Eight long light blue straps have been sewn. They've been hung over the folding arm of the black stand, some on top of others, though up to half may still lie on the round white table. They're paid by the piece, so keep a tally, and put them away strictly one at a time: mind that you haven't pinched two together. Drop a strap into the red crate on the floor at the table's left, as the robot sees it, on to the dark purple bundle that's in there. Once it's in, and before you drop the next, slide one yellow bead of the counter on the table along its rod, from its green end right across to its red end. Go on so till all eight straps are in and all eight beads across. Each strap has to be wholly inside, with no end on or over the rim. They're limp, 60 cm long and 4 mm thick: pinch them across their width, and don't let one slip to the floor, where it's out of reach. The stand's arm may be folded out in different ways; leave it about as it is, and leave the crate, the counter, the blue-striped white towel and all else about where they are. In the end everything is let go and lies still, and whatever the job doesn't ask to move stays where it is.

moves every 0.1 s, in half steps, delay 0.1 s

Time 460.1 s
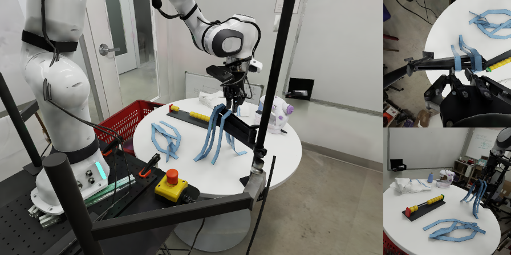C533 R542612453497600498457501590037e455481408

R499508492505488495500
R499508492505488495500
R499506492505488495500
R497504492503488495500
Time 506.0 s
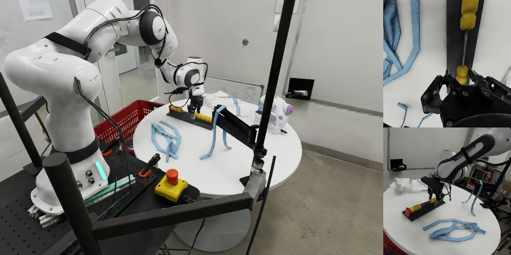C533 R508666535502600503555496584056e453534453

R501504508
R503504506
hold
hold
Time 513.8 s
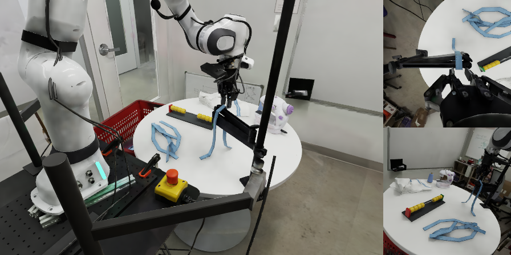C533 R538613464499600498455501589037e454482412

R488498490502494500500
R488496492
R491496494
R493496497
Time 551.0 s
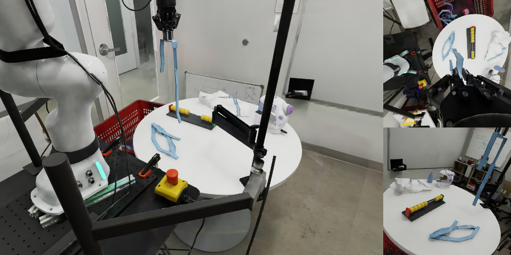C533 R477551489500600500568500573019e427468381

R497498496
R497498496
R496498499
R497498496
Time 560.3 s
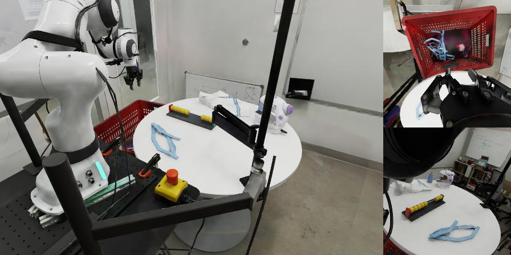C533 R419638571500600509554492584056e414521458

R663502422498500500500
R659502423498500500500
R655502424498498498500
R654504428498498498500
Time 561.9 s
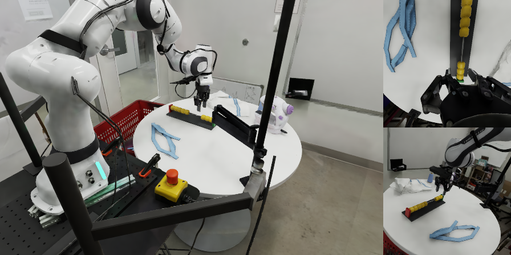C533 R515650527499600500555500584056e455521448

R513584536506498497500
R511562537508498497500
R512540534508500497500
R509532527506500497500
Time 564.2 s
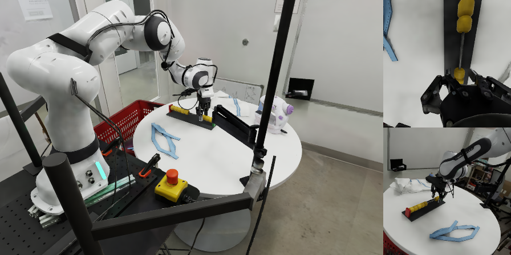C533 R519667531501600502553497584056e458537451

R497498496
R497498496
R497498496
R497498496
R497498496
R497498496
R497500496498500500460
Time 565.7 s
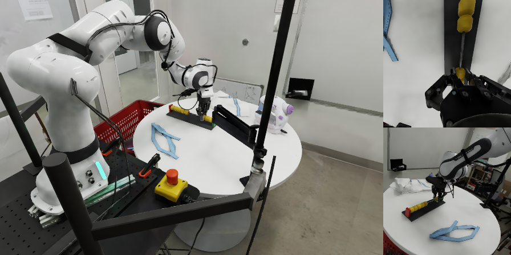C533 R518668531501600502554498584031e458537451

R437498536
R423498546
R416498552
R425498546
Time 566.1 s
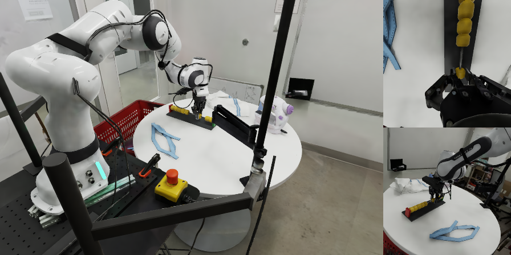C533 R510668536500600503554498584031e455537452

R436498540
R454498528
R469498522
R484498513
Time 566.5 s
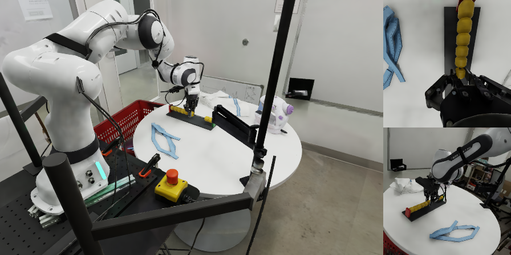C533 R500668542500600503555498583031e451537455

R492498510
R495498507
R497498507
R497498507
R497498507
R497498507
R497498507
R497496507498502498514
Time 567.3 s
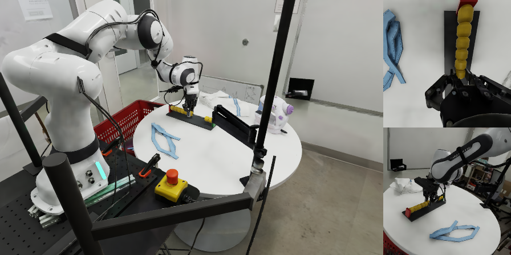C533 R499668542500600503555498584031e450537455

R497492507498502498512
R497474507498502498512
R497456507498502498505
R494424499498506498500
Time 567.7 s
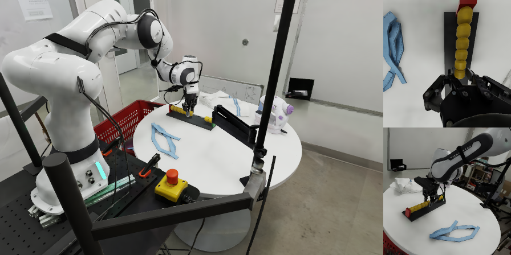C533 R499666543500600503555498583042e450536455

R490400488498510498500
R462398448496514499500
R433404410496516499500
R407436374496520499500
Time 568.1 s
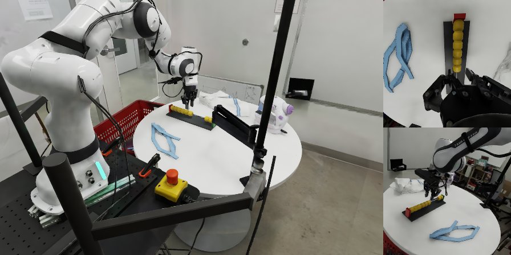C533 R497654541500600502559498581042e447526453

R393462354500522498500
R389480343502524498500
R392486340502526498500
R397484344502528498500
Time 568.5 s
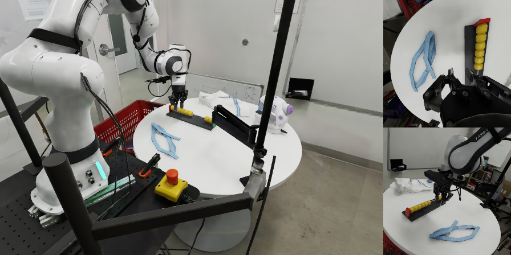C533 R484650526499600500565501576042e440509448

R402480349504528497500
R405480356505528495500
R406480360505528495500
R420516380505528495500
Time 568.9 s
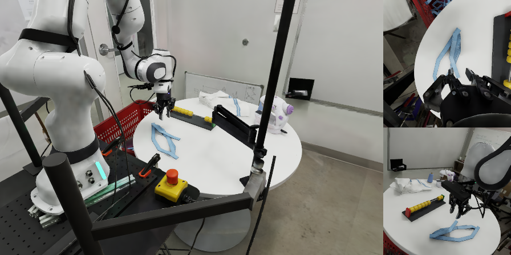C533 R464651499498600498574502567042e432495441

R431552398505528495500
R463584442505528495500
R492606477505528495500
R516606507505526495500
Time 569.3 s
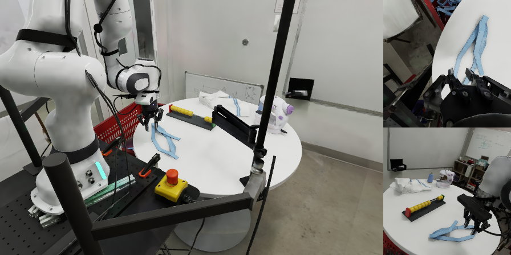C533 R452655483498600498581503559042e429492439

R527600524506524497500
R528582534506522497500
R527566540506522497500
R525550540506516497500
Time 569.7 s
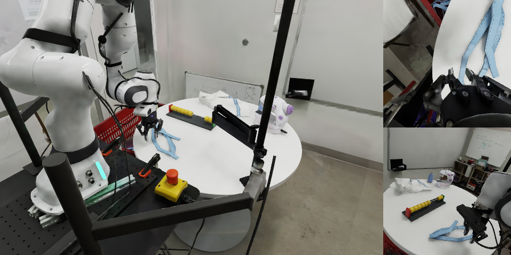C533 R451669479498600497587503550042e433502446

R521538539507512495500
R520530535507508495500
R520526533505508495500
R522524531506506497500
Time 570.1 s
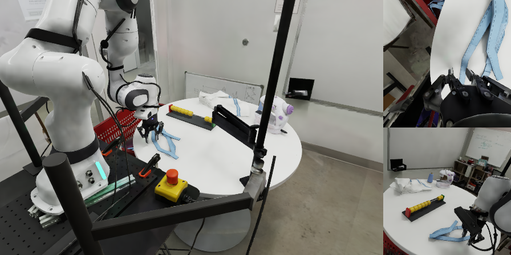C533 R451672480498600498588503547042e434506448

R524522530506506497500
R524520530506506497500
R523518528505506495500
R523518528505506495500
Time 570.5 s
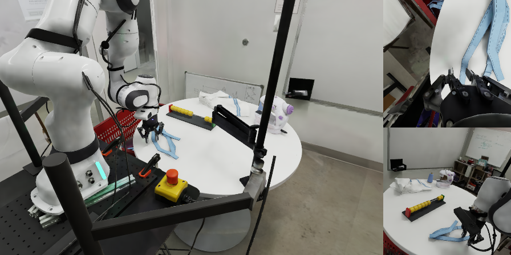C533 R451673480498600498589503546042e435507449

R521516529505506495500
R519516525506504497500
R513514516
R509508506
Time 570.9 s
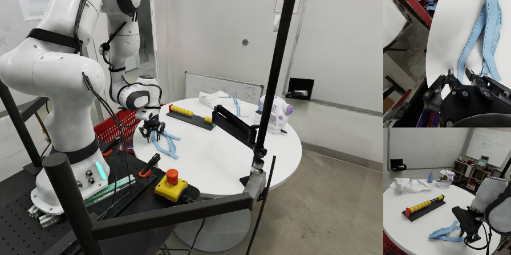C533 R453674483500600500590501544042e435508450

R504502501
hold
hold
R502500502500498500460
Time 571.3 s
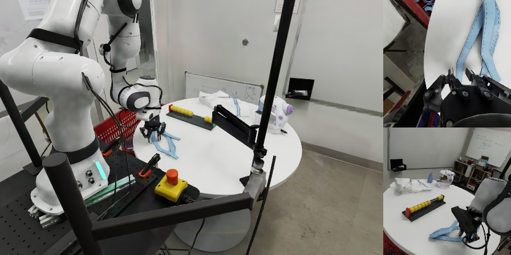C533 R453675483500600500590500543042e435509450

R502498502500498500460
R502500500500498500462
R504502497500498500471
R503502495500498498480
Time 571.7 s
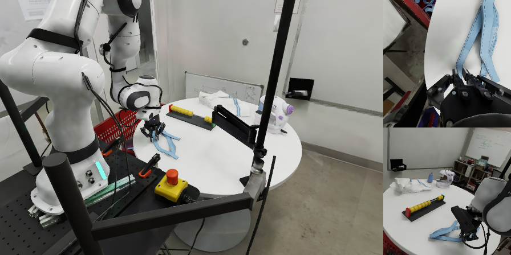C533 R453675484500600501590500543019e435509450

R503502495500498498481
R503502495500498498481
R503502495
R503502495
R503502495
R503494495
R503488495
R504466497
R504446499
R499412506
R492380512
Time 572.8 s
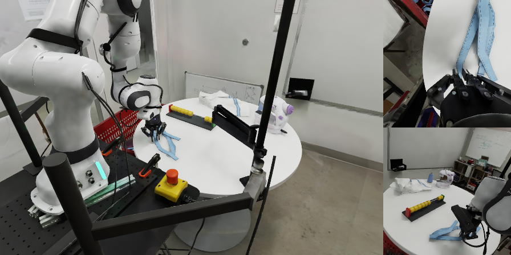C533 R455673485501600501590499543019e434507449

R482346524
R475324533497498505490
R470314538497498507490
R468312536495496507490
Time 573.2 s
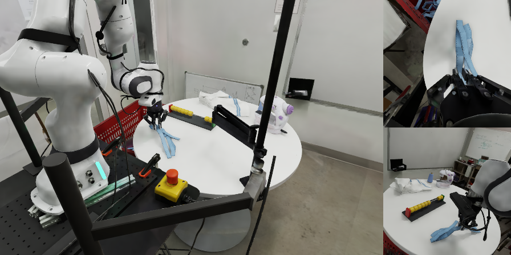C533 R457657492502600502589497546019e426497443

R470316526495494505490
R475320517495492505490
R478322512495490505490
R479322508495488505490
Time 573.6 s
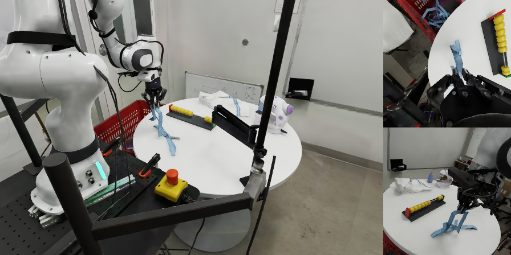C533 R456632501502600502586497551019e420484430

R482320503495488505490
R484320499496488503490
R484320491496486503490
R485320484496486503490
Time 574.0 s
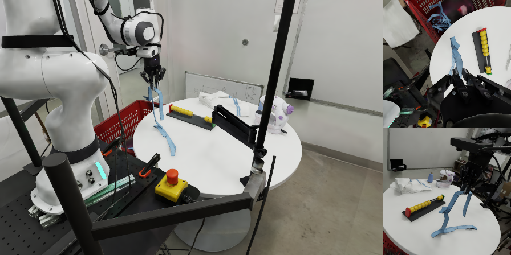C533 R456608506501600502581498558019e421475415

R488322480494486503490
R490322479494486501490
R492324479496486501490
R495326481496486501490
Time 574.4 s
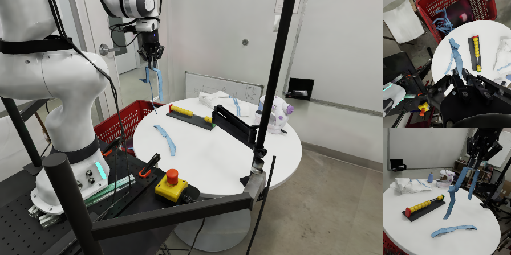C533 R456583508500600502576499565019e424470402

R494350479496484501490
R494374479496484499490
R496412478493486497490
R496438478493486497490
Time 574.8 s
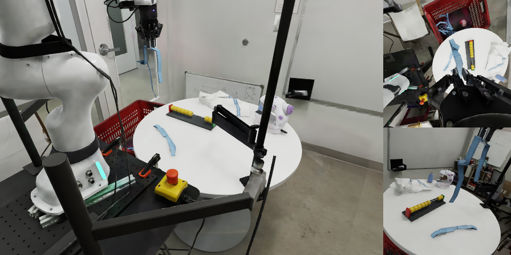C533 R456561509499600503571498570019e426468394

R498464478493490497490
R500480476493494497490
R499488474493498497490
R499490474493498497490
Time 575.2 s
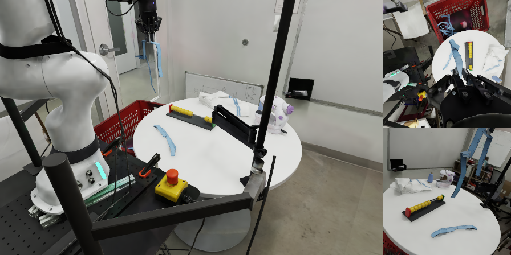C533 R456556509499600503568498573019e426468392

R498490476494498499490
R498490476494500499490
R497488480
R498490486
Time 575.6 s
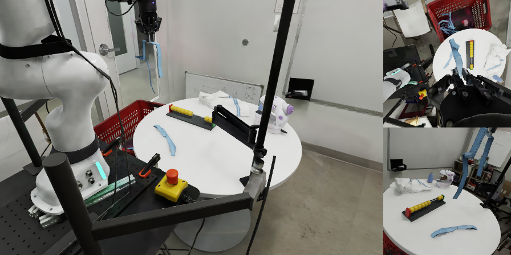C533 R456556507499600501568500574019e426468392

R496492491
R495496497
R496502499
R498504500
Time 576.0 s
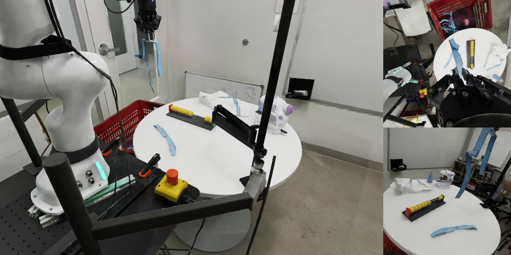C533 R456554506499600500567500574019e426468391

R500506500
R500506500
R502506500
R502506500
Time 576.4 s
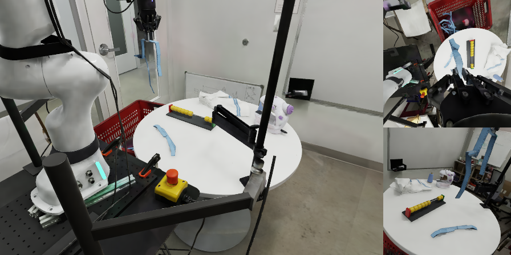C533 R455554506499600500568500573019e426468391

R502504500
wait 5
R492502514
R484502523
R466504549502496500490
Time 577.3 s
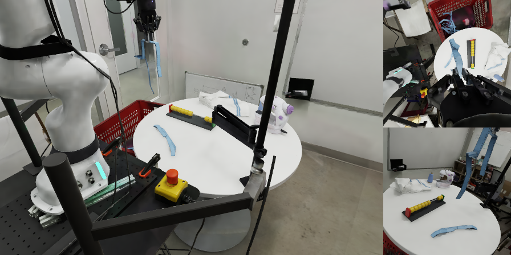C533 R455555506499600500568501573019e426468391

R452506572
R430508600502496500490
R418510620
R404512643500496500490
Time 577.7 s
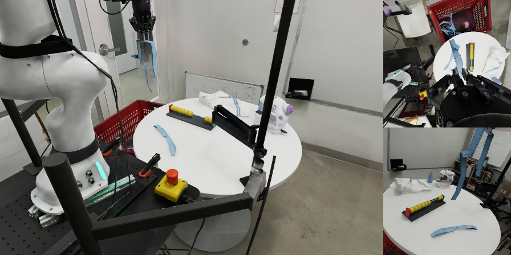C533 R448556513500600501566499575019e424469397

R398514656498494502490
R393516663498494502490
R391518664496494503490
R393524661494494503490
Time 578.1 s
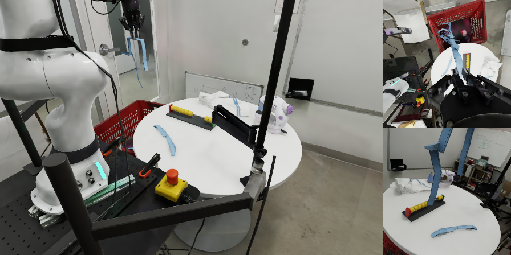C533 R432557532501600503564498577019e417474413

R393528661494494503490
R396550657498494502490
R399570652503494504490
R410602636509494505490
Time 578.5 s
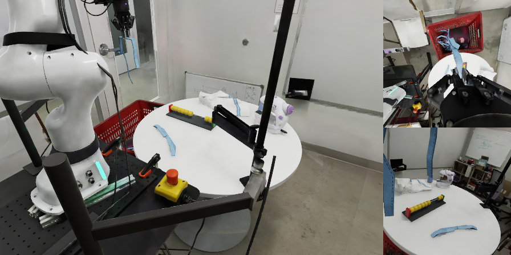C533 R416561553502600503561496579019e410485431

R422626622513492506490
R441650600511494506490
R455662579505494507490
R470672558503494506490
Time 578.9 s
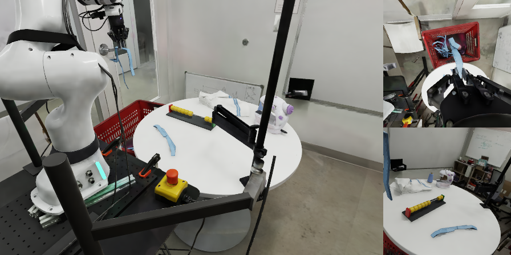C533 R404580568502600508557492582019e405498444

R480676546501494508490
R486680537501494508490
R489680532502494510490
R491664530504494509490
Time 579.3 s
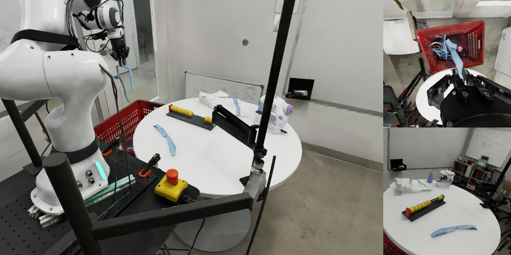C533 R401606573504600508555491583019e403510451

R491648530506496511490
R493618528506496511490
R494594525508498511490
R496566521508498511490
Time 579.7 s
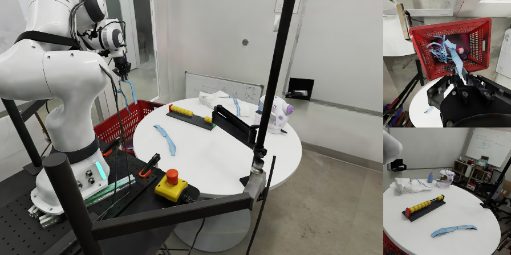C533 R400628575504599510554489583019e402521456

R495546519508498511490
R497528515504498511490
R498516511502498512490
R499512508502498512490
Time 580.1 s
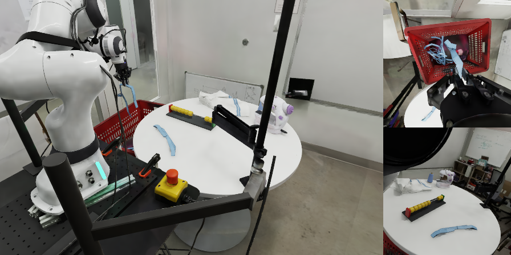C533 R400634576503599514554487583019e401524457

R499510508502498510490
R499510506500498510490
R499512506500498510490
R501510506499498508490
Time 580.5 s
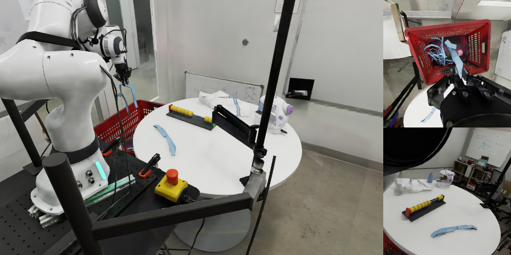C533 R399634576502599514554487583019e402525457

R503508506
R501506504
R496502503
R494500501
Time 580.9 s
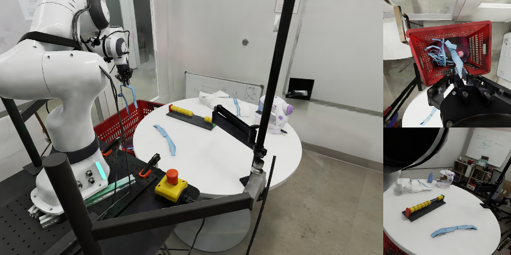C533 R400636577499599514554489583019e404526458

R496498501
hold
hold
hold
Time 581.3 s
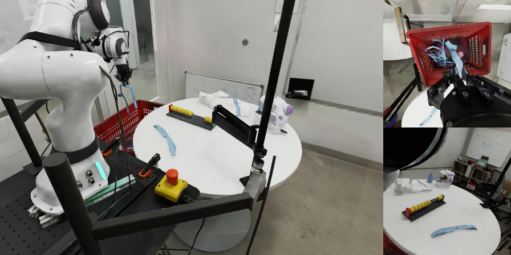C533 R399635578498599514554489583019e404526458

R501500496
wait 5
R501500496
R501500496
R501500496
R501500496
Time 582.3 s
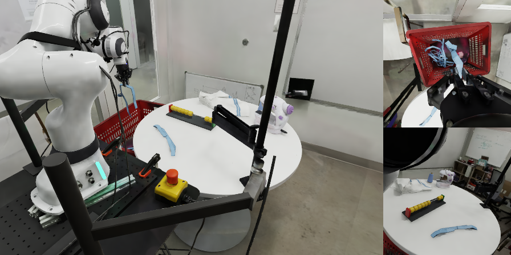C533 R399635578498599514554489584019e403526458

hold
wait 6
R500498500500500500537
R500498500500500500537
R500498500500500500536
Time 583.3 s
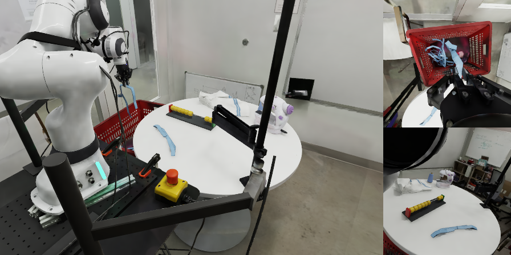C533 R399636577499599514554489584024e403526458

R500498500500500500527
R500498500500500500518
R500498500500500500509
hold
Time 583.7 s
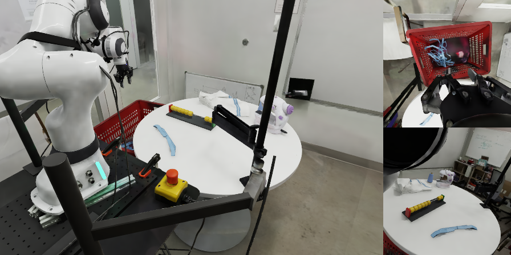C533 R399636577499599514554489584056e403526458

hold
hold
hold
hold
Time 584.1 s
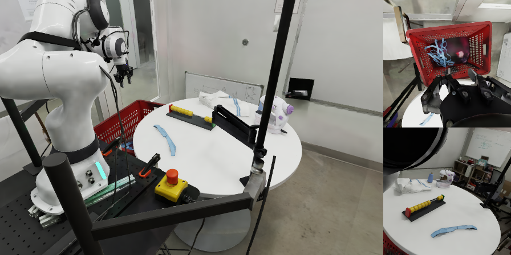C533 R399636577499599514554489584056e403526458

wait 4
R513502494
R526502487
R558504473496500501500
R587506462
R623506450496500501500
